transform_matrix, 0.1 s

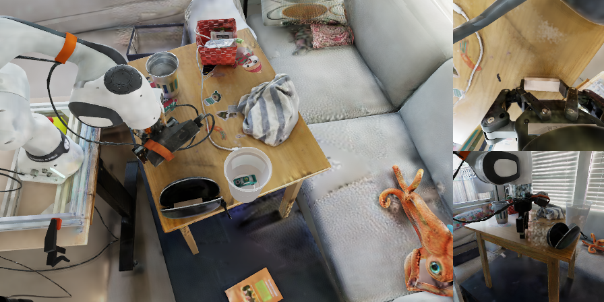R 390 -97 12, 6 5 -100, -77 -63 -8, 75. Camera 539 -530 838, 3 45 -89, 100 -8 0
matrix: 0.631 -0.774 0.058 0.390 -0.776 -0.629 0.051 -0.097 -0.002 -0.077 -0.997 0.012; gripper: 0.075

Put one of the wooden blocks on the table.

matrix: 0.637 -0.769 0.050 0.394 -0.771 -0.636 0.037 -0.102 0.004 -0.062 -0.998 0.009; gripper: 0.060
